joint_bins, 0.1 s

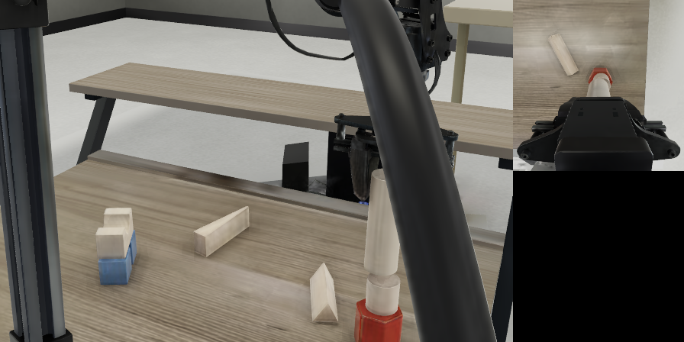R joints -19 3 7 1 80 -20, 296 -102 157, 0 0 -100, 0 -100 0, 29. Camera -190 -231 378, 82 43 -39, 46 -89 0

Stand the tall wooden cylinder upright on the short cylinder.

128 129 130 128 126 128 0
